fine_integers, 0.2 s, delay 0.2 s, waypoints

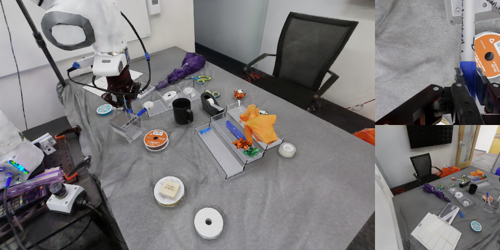R 385 -149 210, -4 5 -100, 98 18 -4, 17. Camera 263 -727 615, 39 63 -67, 82 -57 -6
38468,-14933,20983,-19675,-23637,-145,1669

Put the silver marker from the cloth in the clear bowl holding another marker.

37640,-12623,17736,-21339,-26181,3594,10
